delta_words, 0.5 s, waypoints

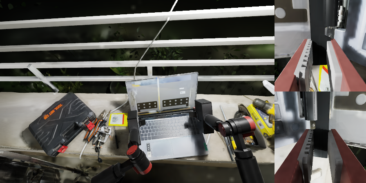R 228 781 343, -5 79 61, -7 -61 79, 12. L -99 786 316, -7 69 73, 6 73 -68, 12. Camera 844, -9 85 52, 99 11 0

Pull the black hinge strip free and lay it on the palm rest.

R right 1 up 18 near 19 tipaway 0 close 12 L right 1 up 18 near 20 tipaway 0 close 12
